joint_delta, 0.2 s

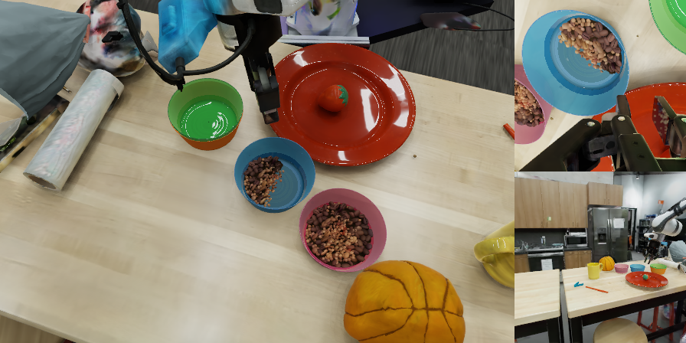R joints 22 -22 -46 -142 0 134 -124, 454 -152 98, 23 19 -95, -95 -17 -26, 26. Camera 779 -169 540, -45 0 -89, 0 100 0

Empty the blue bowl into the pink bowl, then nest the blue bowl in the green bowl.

R505510496507502499498501
